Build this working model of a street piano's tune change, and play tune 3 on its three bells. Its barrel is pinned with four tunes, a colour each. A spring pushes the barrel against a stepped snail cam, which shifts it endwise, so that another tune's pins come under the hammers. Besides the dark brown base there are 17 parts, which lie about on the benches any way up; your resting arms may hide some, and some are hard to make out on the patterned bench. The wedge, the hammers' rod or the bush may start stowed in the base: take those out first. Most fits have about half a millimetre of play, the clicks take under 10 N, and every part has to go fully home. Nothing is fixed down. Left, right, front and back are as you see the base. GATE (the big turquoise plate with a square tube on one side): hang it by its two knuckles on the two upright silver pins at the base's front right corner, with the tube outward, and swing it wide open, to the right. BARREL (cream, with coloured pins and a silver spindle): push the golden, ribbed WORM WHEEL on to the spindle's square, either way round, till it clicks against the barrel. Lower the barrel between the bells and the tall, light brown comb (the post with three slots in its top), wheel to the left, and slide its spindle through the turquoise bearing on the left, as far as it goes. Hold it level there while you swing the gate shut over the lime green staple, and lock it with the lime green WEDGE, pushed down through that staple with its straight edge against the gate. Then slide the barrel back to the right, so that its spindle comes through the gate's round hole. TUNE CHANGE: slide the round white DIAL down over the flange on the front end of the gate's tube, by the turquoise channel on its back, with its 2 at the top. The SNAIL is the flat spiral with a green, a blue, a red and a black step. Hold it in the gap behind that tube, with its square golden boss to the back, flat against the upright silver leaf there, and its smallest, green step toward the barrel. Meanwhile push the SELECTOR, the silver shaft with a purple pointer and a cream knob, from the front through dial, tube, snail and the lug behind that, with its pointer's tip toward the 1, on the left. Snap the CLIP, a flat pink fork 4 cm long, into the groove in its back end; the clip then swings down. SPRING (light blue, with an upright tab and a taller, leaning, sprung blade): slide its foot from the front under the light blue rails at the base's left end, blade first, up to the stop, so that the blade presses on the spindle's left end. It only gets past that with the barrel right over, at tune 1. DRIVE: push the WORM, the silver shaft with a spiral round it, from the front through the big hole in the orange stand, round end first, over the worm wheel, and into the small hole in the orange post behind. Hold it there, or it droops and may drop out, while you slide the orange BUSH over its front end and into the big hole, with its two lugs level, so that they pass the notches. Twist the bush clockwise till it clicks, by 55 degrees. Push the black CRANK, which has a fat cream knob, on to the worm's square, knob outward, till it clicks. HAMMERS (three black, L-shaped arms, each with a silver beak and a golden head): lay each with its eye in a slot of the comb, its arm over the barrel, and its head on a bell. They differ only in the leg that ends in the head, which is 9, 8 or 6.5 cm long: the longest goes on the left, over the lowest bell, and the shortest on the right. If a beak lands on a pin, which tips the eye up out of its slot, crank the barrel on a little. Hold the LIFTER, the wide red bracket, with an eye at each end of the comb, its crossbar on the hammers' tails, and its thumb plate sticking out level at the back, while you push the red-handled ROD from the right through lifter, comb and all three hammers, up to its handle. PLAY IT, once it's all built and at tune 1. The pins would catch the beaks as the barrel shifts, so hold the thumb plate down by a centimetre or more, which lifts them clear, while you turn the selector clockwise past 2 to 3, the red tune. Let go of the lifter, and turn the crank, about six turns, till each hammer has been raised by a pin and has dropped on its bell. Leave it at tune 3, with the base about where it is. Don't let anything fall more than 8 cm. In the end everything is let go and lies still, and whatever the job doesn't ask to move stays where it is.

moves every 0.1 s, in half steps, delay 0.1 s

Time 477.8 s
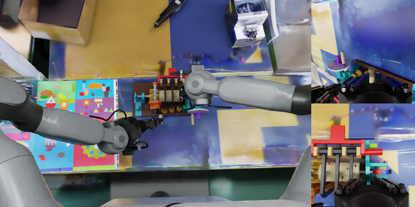C575 R533767328498598519600501505010e609650287 L506767303557575534421561500015e407645286

R506502502 L466522502498496508490
R506502502 L468520503498496508490
R506502502 L468520503498494508490
R506502502 L468520503498494508490
R506502502 L444516503498496508490
R506502502 L422510504498496506490
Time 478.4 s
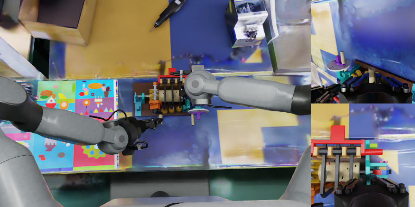C575 R533767328497598519600502505010e609650287 L505767303557575534421561500015e406645286

R510502504 L420498504498494508490
R514500507 L500500500500500500490
R516502507 L500500500500500500490
R516502509 L521500487498506496500
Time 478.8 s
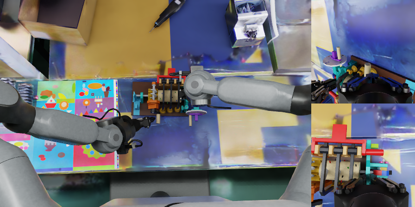C575 R531767327496598518600503505010e609650287 L502766304557575534420560500001e404642284

R516500509 L484512501
R516500507 L498508500e502504502
R516500509 L498506500
R516500509 L498506502
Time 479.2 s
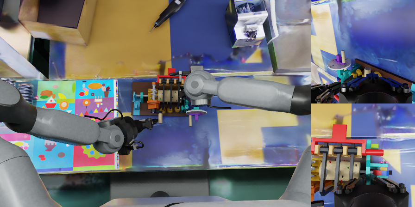C575 R531767327496598518600503505010e609650287 L503766303558575533421561500000e404643284

R514502507500504498490 L490498498
R512502505500506498490 L486490495
R510500504500506498490 L486488493
R510500504 L494490496500502504536
R508500504500504498490 L496492498500502504536
